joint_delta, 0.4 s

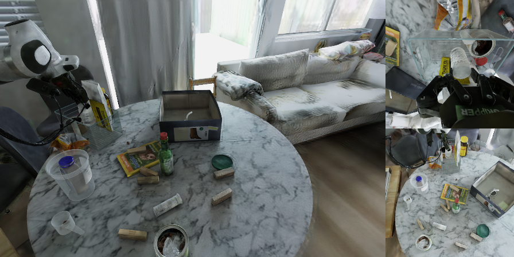R joints 34 14 -6 -123 -15 155 35, 569 293 161, 31 3 -95, -9 100 0, 46. Camera 222 -526 570, 67 47 -58, 58 -82 1

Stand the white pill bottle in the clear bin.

R503579489511480567530460
